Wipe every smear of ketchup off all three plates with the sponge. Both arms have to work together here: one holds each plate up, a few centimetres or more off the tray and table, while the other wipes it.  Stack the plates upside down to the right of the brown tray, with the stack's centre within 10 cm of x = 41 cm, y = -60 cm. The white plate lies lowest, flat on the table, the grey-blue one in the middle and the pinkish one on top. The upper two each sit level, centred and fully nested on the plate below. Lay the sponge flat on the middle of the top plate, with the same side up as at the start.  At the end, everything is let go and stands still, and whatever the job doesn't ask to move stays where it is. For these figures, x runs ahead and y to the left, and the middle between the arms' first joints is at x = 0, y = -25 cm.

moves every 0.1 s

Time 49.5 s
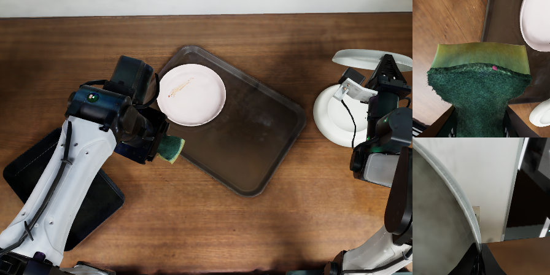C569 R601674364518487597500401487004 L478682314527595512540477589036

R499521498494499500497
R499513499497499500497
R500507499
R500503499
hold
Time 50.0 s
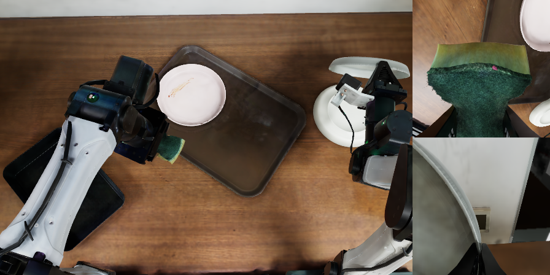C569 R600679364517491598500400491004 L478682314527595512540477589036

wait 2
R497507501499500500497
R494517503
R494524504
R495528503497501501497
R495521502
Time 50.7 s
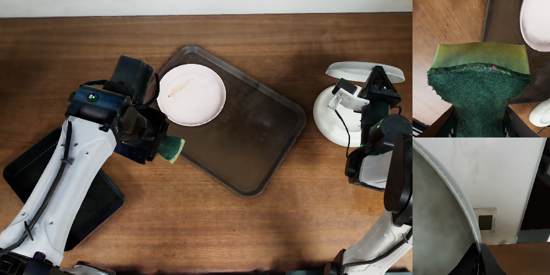C569 R600686364517492598500400492004 L478682314527595512540477589036

R495514501
R497507501499501501514
R497504501
R497502501
R497502501500501500491
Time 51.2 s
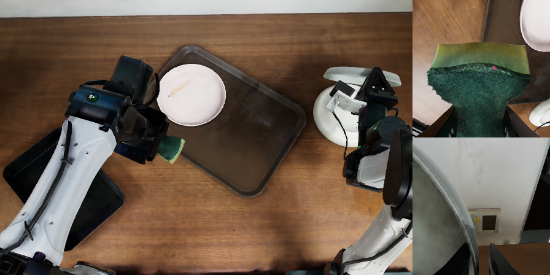C569 R600687364517492598500400492013 L478682314527595512540477589036

R497502501500501500491
R497503501
R498503501
R499503501
R500502500
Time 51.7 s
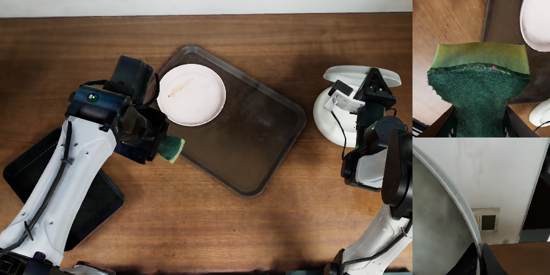C569 R599688364518492598500400492005 L478682314527595512540477589036

R500502500499500501508
R499502499499499500508
R498504493498499501513
R497507487496499501509
R496509480494499501513
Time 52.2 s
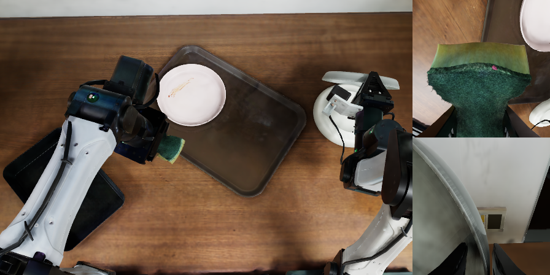C569 R598692362518497598501400497024 L478682314527595512540477589036

R496506477494499501509
R496505475494499501510
R497505475494499501506
R497511476492499501509
R497513477491499501506
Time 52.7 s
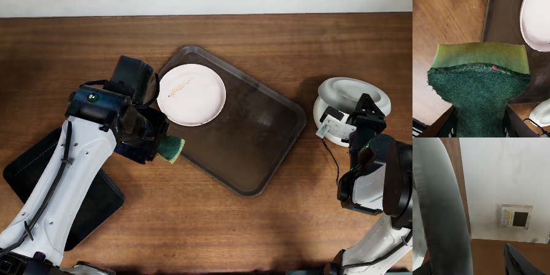C569 R596703351518514597505401514040 L478682314527595512540477589036

R498521478489499501507
R498529477488499501505
R499525481487499501506
R499522485485499502500
R500509488487499502500
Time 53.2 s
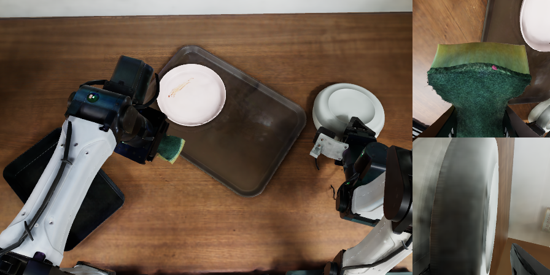C569 R594718342517539590508408538049 L478682314527595512540477589036

R501490491492499501500
R501490490489499502509
R501490490486499502509
R503489488480500504516
R505488486475500505513
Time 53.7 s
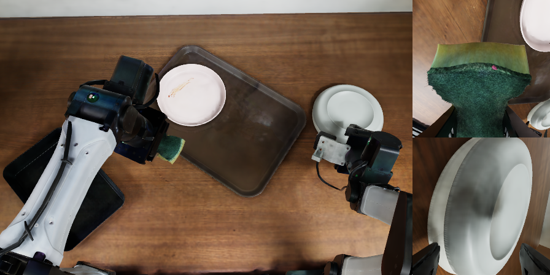C569 R592721333512568572514427567067 L478682314527595512540477589036

R508474501473500505518
R512454524476500504512
R515451543476500503517
R514464548471500504513
R515494563473500504506
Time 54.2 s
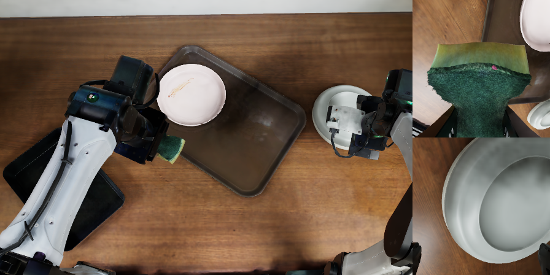C569 R595713340504597526519474595093 L478682314527595512540477589036

R516514579479500503500
R513523563487500502500
R508521541493501501500
R503508517496502501500
R501505509496502501500
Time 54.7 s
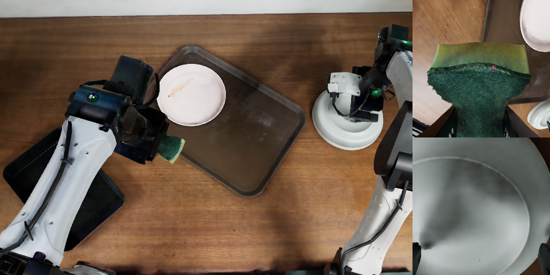C569 R599722358502600506518493598093 L478682314527595512540477589036

R498507495494502502500
R497507489493502502500
R496508483493502503500
R496508480493502503500
R495508477495502502500
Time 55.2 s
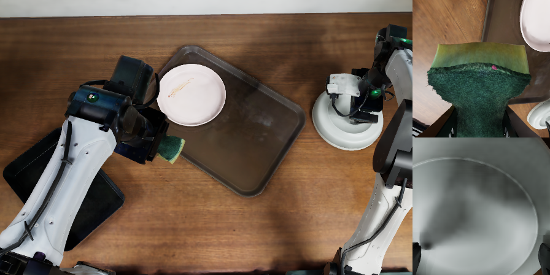C569 R599723356501600502518498598093 L478682314527595512540477589036

R494508473495502502500
R495507476496502502500
R495507478495502502500
R496477478500502502500
R496447477504502501500
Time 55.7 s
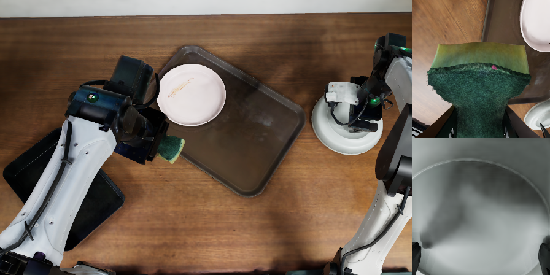C569 R597722349501600499518501598093 L478682314527595512540477589036

R497448484505502501500
R500457499509501500500
R500476500505501500500
R500487498
R500488498
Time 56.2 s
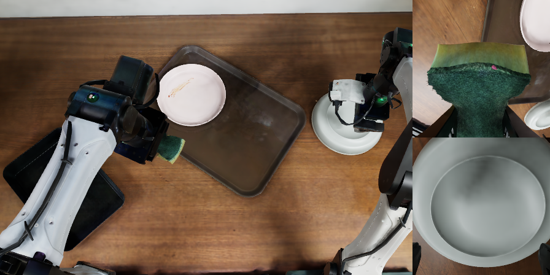C569 R597713347502600503518497598093 L478682314527595512540477589036

R501487499502502501500
R500488500503501501500
R500488502504501501500
R499490502503501501500
R499496501
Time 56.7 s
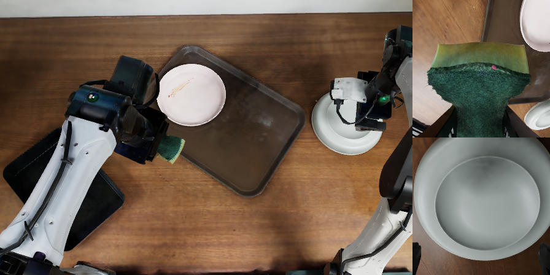C569 R596709347502600505518495598093 L478682314527595512540477589036

hold
hold
hold
hold
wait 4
R488492495501504501500
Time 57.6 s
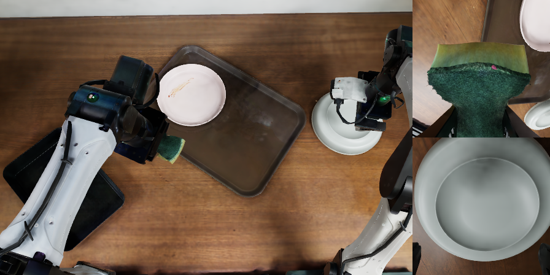C569 R596709347501600505520495598093 L478682314527595512540477589036

R475484489501509501500
R463482492502518503492
R455484499504524504492
R452493507503531507490
R452500508502536508493
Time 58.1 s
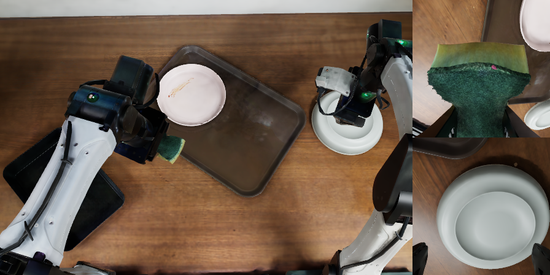C569 R583703347499600509543492590081 L478682314527595512540477589036

R452501510502539509490
R452500513502540510493
R452500512502541511490
R451500514502542511493
R449500513501541512490
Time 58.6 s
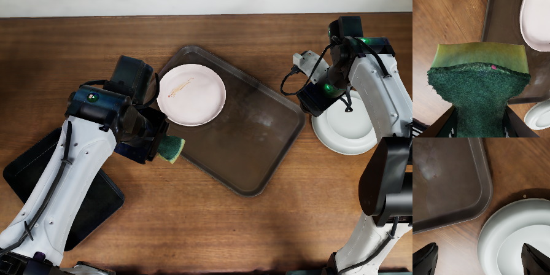C569 R565703350493599513580497560065 L478682314527595512540477589036

R448501512500541513493
R449503511499541513490
R448505509498541514493
R448508507496541514490
R447510504495540515493
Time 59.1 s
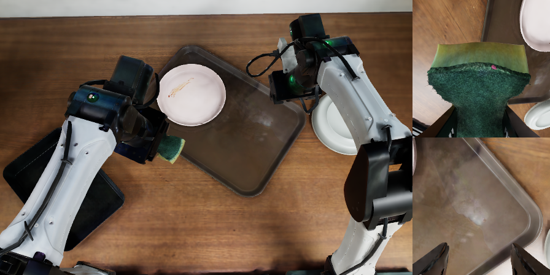C569 R545701352485597519598512516048 L478682314527595512540477589036

R447512502493540515490
R447514499492540515493
R447516496490539515491
R448516494489539515493
R449517491488539515490
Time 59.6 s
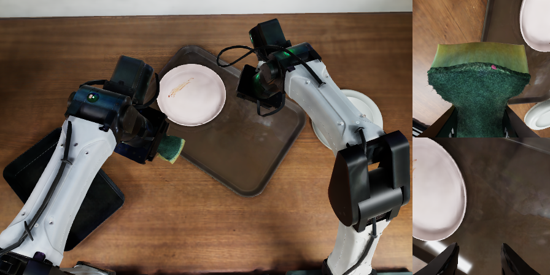C569 R524702351476595522590530470032 L478682314527595512540477589036

R449518489487539515493
R465518491489528510500
R483519492491518504500
R495519496494509500500
R498517499496505499500
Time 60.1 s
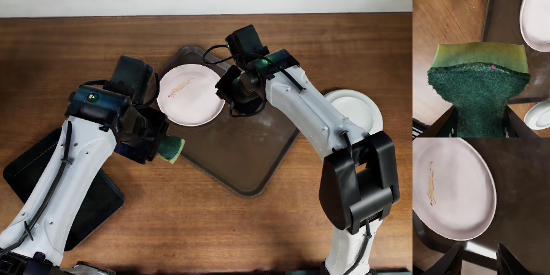C569 R513702349471593522574537444027 L478682314527595512540477589036

R499517499497502498500
R499517499497500498500
R499514499
R499508498
R499504499
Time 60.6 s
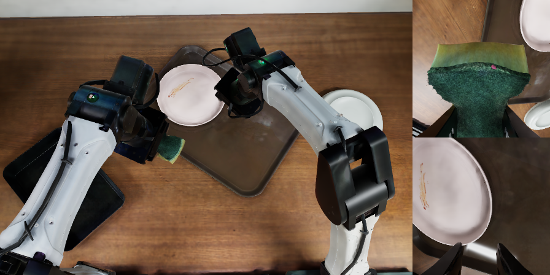C569 R513706349472594520573534442027 L478682314527595512540477589036

R499502498
R500503498
R500502498
hold
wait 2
R497515502
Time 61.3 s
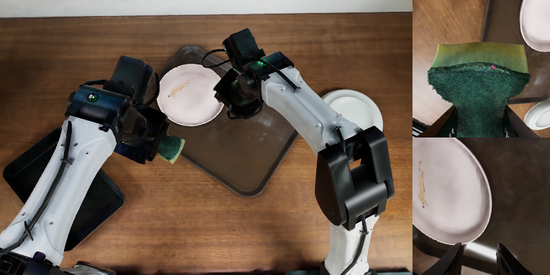C569 R512706349471594520574535442027 L478682314527595512540477589036

R494530505501500499500
R493541504
R495544502499501497500
R498534503
R499526503
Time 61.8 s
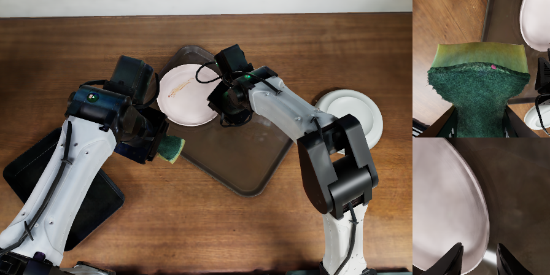C569 R509722350472594520575535444027 L478682314527595512540477589036

R500519503
R500517503
R501514502499502499494
R501513501499502499494
R501505501
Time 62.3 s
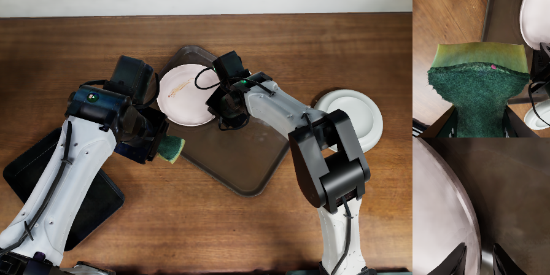C569 R509728351472594520575534443022 L478682314527595512540477589036

R502499501
R502497501
R502497501
R502497501
R502497501
R502497501
R502497501
R501497501
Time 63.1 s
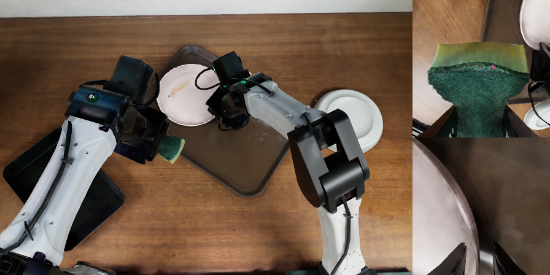C569 R509729351473594520575534443022 L478682314527595512540477589036

R501497501
R500497501
R500497501
R500497502
R499497502
R499497502
R499497502501500501478 L500500500500499500490
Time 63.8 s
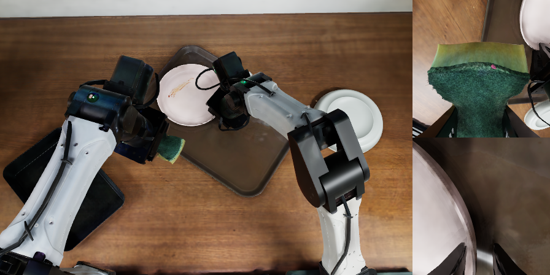C569 R509729351473594520574533442013 L478682314527595512540477589035

R499497502501500501478
R500497501501500501496 L500500500500500500466
L500500500500500500466
L500500500500500500466
hold
R500482500 L511500501
